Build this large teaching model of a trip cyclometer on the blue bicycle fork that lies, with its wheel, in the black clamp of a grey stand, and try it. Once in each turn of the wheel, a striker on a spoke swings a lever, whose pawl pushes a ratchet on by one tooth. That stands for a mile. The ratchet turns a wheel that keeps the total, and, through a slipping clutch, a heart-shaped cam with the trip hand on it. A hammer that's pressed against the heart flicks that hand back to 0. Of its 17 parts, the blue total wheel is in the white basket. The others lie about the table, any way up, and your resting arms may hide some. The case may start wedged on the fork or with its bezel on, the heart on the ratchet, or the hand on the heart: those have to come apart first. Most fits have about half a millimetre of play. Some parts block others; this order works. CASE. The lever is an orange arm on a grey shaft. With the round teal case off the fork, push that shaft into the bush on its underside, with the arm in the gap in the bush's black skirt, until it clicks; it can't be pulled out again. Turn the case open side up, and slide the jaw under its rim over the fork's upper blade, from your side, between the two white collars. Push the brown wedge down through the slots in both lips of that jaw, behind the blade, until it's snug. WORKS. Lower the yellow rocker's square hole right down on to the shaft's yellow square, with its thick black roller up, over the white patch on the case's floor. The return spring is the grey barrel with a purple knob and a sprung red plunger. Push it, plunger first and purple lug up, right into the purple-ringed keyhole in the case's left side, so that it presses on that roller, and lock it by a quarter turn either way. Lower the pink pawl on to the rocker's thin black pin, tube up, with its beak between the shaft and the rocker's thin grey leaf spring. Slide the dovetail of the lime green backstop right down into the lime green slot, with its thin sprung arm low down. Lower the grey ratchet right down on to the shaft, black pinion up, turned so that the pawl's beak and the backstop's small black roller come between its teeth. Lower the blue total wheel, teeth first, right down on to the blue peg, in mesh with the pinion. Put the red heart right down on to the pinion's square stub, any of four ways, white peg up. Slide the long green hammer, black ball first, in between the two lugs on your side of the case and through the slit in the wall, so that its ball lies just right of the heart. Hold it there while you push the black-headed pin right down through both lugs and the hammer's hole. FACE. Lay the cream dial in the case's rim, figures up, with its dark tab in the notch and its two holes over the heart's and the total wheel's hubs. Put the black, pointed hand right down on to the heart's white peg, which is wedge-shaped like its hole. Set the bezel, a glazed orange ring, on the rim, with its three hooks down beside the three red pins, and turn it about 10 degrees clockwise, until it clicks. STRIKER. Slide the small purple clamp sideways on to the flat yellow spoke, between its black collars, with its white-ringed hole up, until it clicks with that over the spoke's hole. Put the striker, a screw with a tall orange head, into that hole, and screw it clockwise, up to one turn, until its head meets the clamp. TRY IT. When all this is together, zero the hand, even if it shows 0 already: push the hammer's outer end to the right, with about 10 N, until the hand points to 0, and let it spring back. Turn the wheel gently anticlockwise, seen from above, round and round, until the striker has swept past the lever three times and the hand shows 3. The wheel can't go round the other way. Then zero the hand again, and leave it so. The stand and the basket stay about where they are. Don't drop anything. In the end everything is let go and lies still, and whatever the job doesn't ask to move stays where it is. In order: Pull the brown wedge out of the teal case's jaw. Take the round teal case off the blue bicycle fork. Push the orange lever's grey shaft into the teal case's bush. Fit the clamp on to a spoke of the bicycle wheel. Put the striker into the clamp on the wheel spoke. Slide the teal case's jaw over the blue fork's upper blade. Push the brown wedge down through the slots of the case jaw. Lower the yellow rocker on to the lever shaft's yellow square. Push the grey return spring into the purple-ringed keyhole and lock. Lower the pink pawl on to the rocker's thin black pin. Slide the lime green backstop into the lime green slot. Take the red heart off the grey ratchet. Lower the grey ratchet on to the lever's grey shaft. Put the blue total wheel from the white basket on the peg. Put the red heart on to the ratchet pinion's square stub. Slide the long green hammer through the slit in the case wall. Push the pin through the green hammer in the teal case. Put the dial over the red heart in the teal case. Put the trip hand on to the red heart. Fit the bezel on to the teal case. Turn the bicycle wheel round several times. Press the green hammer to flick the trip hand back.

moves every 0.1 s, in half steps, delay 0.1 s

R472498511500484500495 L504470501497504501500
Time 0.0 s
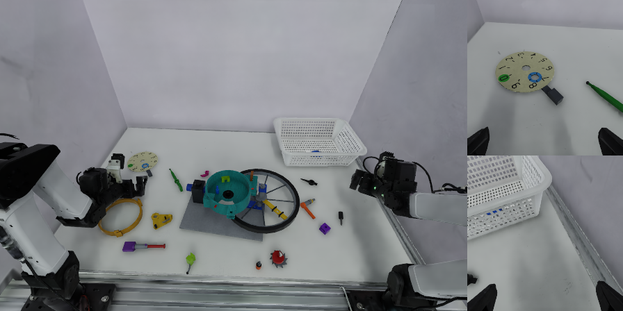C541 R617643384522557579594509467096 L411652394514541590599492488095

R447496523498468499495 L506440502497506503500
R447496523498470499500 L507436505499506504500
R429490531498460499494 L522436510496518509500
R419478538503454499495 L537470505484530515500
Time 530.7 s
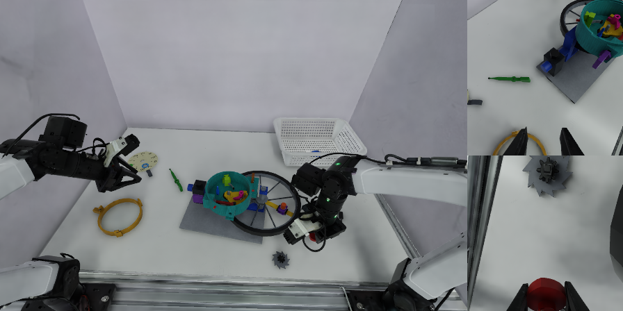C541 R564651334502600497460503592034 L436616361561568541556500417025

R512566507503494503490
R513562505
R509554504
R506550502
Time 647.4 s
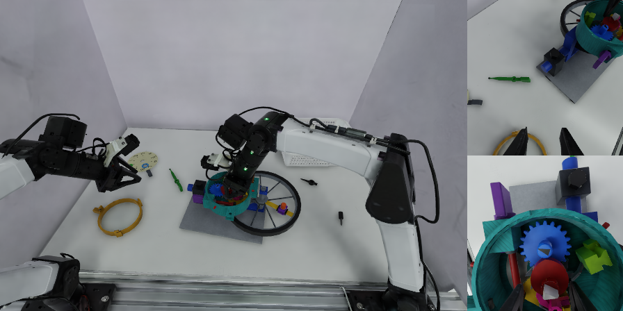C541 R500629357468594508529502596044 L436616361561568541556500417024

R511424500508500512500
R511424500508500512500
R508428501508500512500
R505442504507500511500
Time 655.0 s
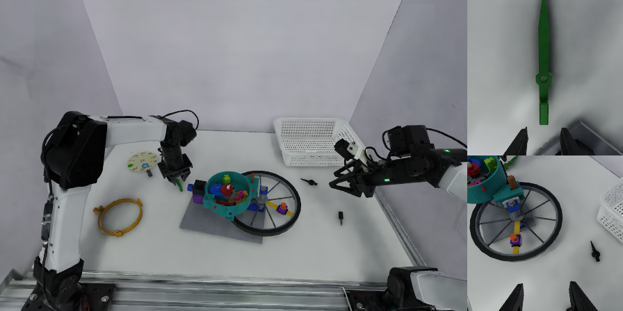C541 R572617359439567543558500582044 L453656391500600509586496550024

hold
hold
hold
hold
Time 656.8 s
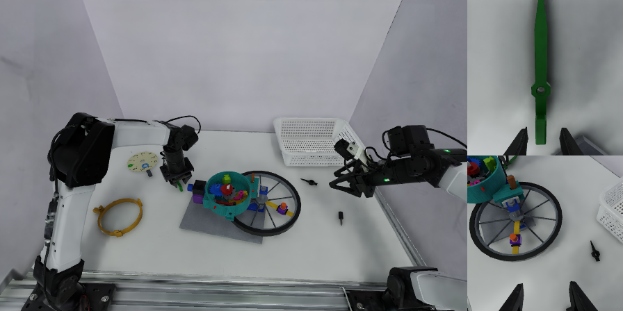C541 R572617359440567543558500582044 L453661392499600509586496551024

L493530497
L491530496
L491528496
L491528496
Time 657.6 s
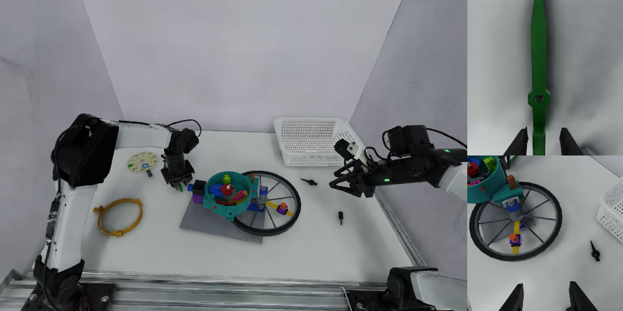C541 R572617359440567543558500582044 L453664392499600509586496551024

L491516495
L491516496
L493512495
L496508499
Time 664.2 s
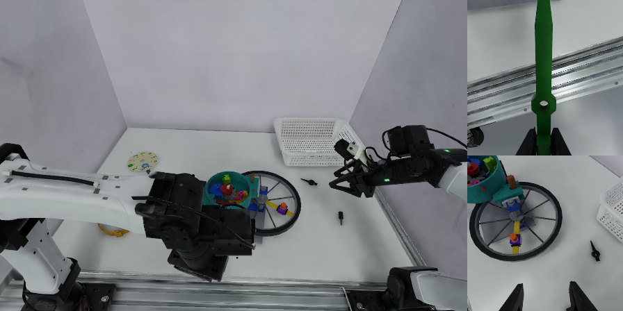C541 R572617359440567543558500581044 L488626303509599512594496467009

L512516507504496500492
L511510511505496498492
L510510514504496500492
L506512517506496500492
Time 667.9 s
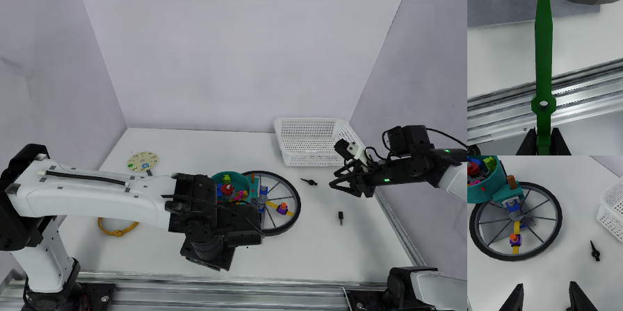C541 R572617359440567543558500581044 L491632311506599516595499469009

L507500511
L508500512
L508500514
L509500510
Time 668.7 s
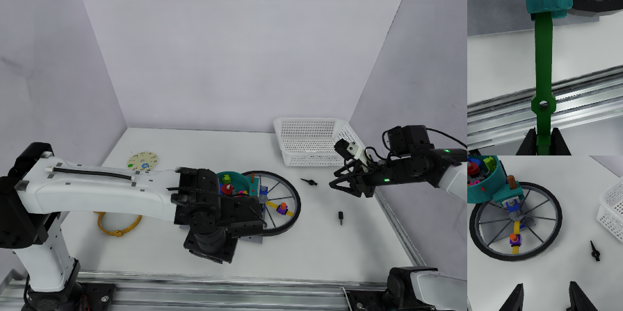C541 R572617359440567543558500581044 L492632315506599516595499469009

L503500497
L503500497
L503500497
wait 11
L501500498502502501492
hold
hold
hold
hold
L500500504
L503500514
L504500518
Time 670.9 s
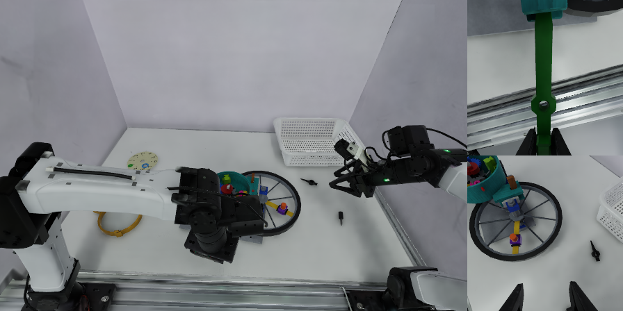C541 R572617359440567543558500581044 L492632315506599516595499469009

L505500521
L503500520
L504500523
L504500523
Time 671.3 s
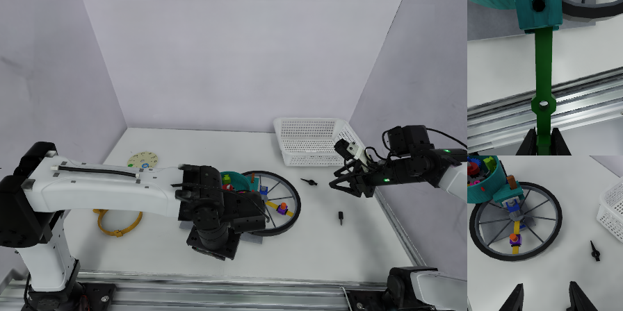C541 R572617359440567543558500581044 L493632317506599516595499468009

L504500518
L501500513
L499500508
L498500506
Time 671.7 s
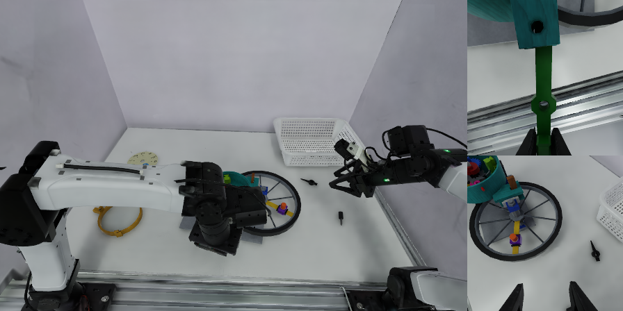C541 R572617359440567543558500581044 L494632319506599516595499468009

L498500506
L498500506
L498500506
L498500506
hold
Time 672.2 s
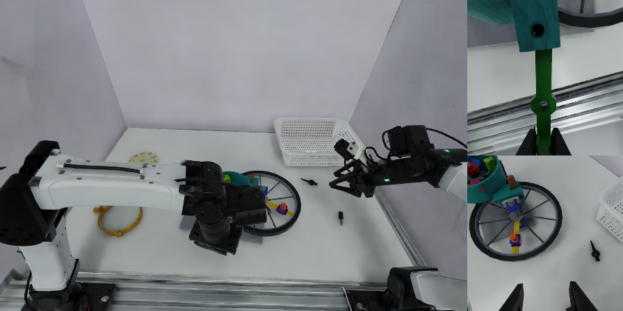C541 R572617359440567543558500581044 L494632319507599516595499468009

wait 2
L500500506
L501500513
L505500521
L506500524
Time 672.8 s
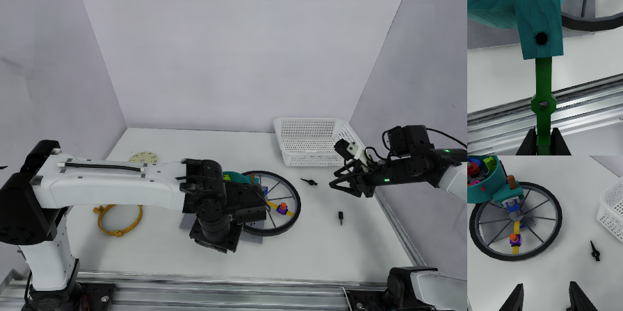C541 R572617359440567543558500581044 L494632321507599516595499469009

L507500522
L505500521
L504500523
L504500523
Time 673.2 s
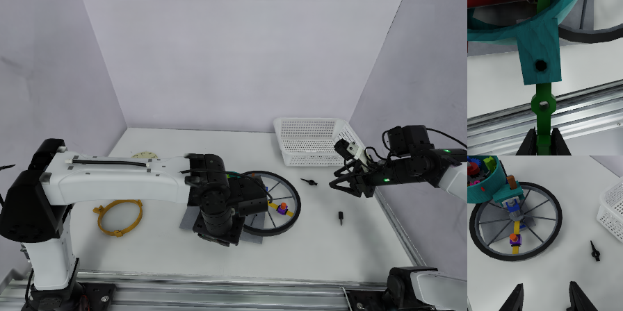C541 R572617359440567543558500581044 L495632324507599515595498469009

L506500524
L504500523
L504500518
L504500517
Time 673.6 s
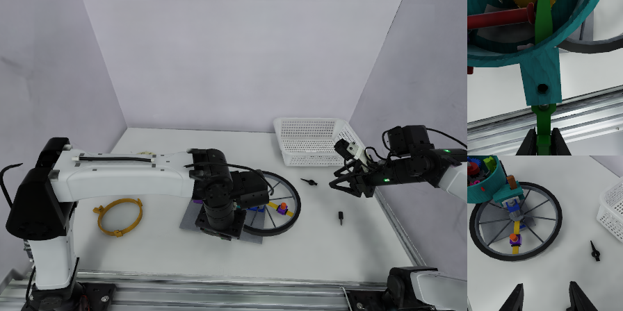C541 R572617359440567543558500581044 L496632327507599515595498469009

L504502517
L504500517
L502502511
L502502511
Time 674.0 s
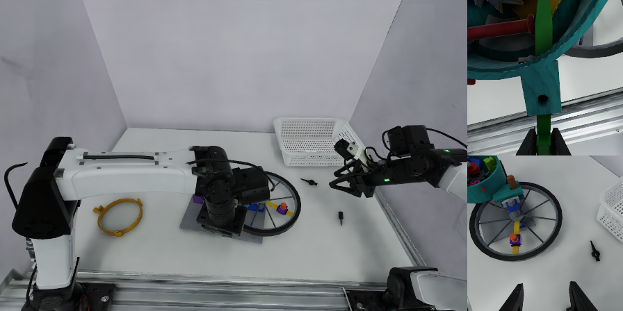C541 R572617359440567543558500581044 L497632328506599515595499469009

L502502511
L502502511
L502502511
L505502510
L505504510
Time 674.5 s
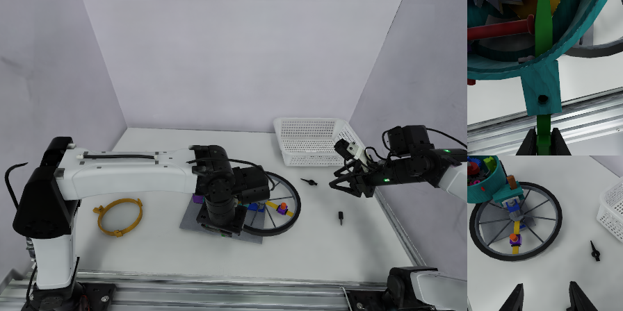C541 R572617359440567543558500581044 L497631329506599514595499468009

L505504510
L505504508
L505504508
L505504508
L505504508
L505504508
L505502504
L506500500
L506502500
L508504501
L506506502
L505508504
L502508505
L502508505
L500506504
L500504506
L501502503
L502500501
L504502501
L504504500
L504504501
L504504501
L504504501
L504504500
L504504500
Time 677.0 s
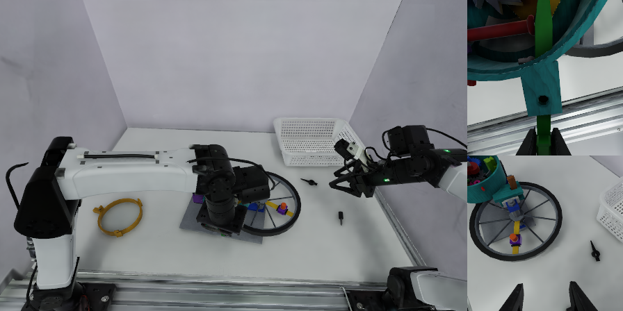C541 R572617359440567543558500581044 L496631329506599514595499468009

L504504501
L504504501
L504504501
L504504501
L504504501
L504504501
L504504501
L504504501
L499504485
L493504467
L488504453
L485500439
L476498427
L471496412493500502492
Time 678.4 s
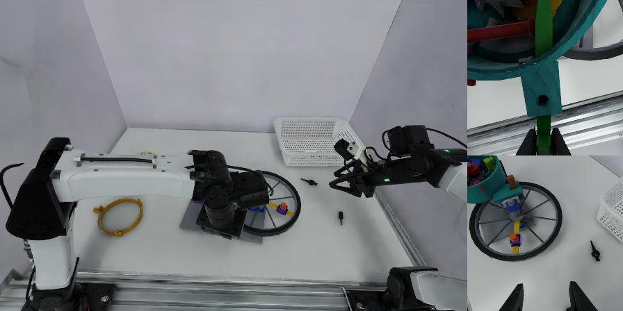C541 R572617359440567543558500581044 L497632329507598520595499468009

L465496399490500505491
L460498385483500506491
L458496373478502507491
L453498363474504507491
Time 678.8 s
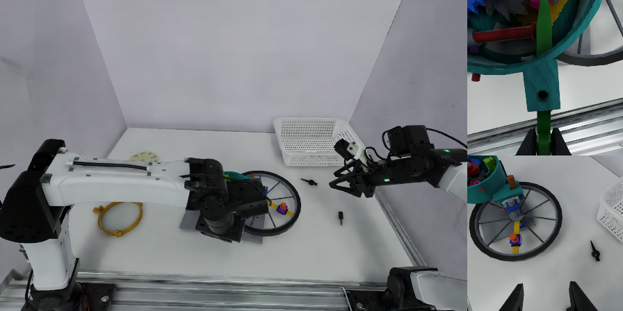C541 R572617359440567543558500581044 L497632329510595529596499471009

L453498365469506510491
L449498359463510512491
L446498360460512515492
L445498362459514517492
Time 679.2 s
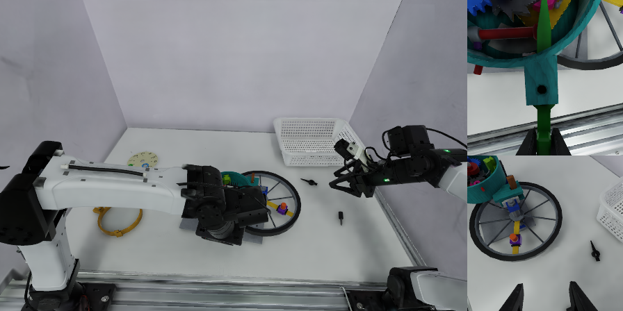C541 R572617359440567543558500581044 L498632328512593534597497475009

L445498364459516517492
L445498364459518519492
L444498366459518519492
L444498366459518519492
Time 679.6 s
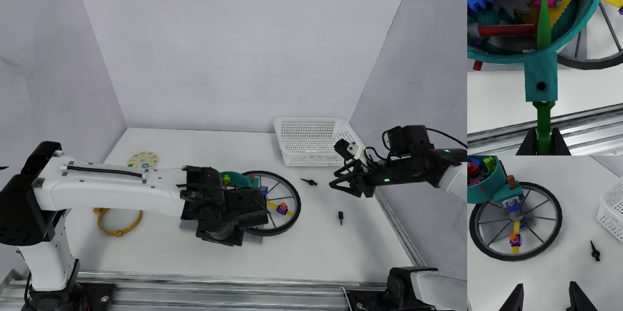C541 R572617359440567543558500581044 L498632327512593534597496476009

L444498370461518519492
L450502396464512516492
L454502406467510513492
L453502403467510513492
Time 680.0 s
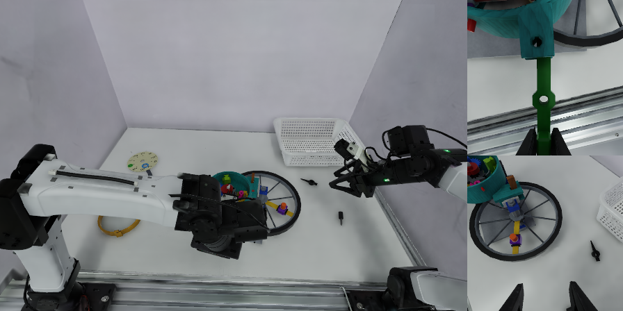C541 R572617359440567543558500581044 L496632320512594531596497473009

L451502403466510515492
L452502401466510515492
L452502407466510515492
L451502409466512515492
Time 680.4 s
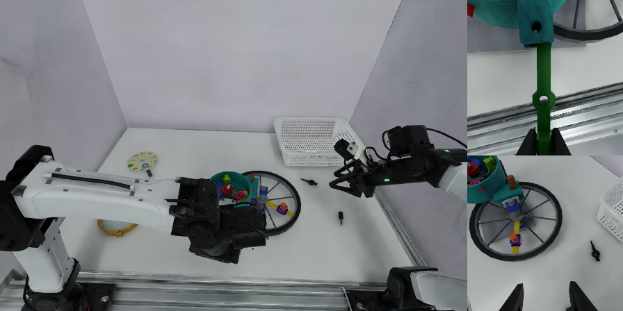C541 R572617359440567543558500581044 L496632318512594531596496474009

L452502411466512515492
L454502412468512516492
L456502417466512515492
L456502417466512515492
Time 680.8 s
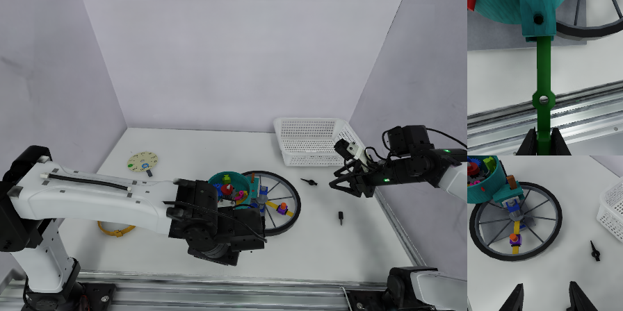C541 R572617359440567543558500581044 L495632317512594531596496474009

L456502417468512516492
L456502417468512516492
L457502422468512516492
L462502432468510516492
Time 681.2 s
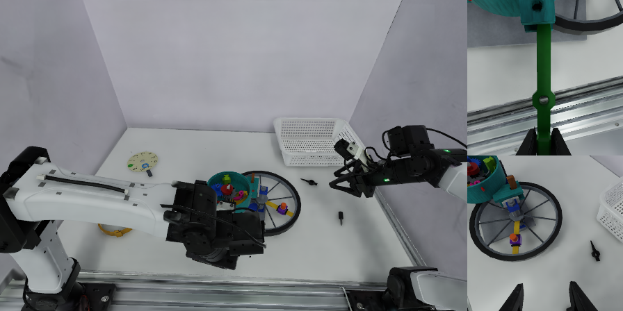C541 R572617359440567543558500581044 L494632314512595530596497472009

L464504442469506514492
L465504444469506514492
L467504447472506513492
L468504448472506513492
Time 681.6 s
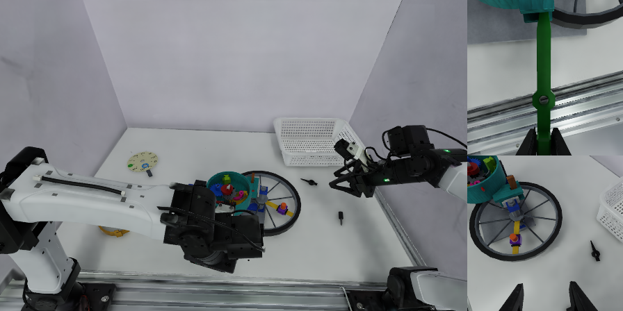C541 R572617359440567543558500581044 L494631313512595529596497471009

L468504448472506513492
L468506449472506513492
L468506449472506513492
L468506449472506513492
L468506449472506513492
L468506449472506513492
L468506449472506513492
L468506449472506513492
L468506449472506513492
L500500500500500500492
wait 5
L500500506
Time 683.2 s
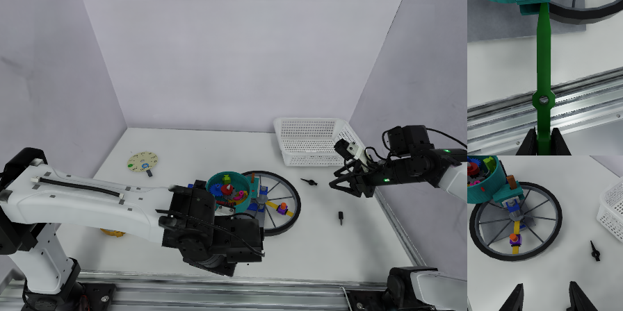C541 R572617359440567543558500581044 L494631311512595529595497470009

L500500511
L500500513
L500500513
L493500502
L490502492504500501492
L485502488
L486502491
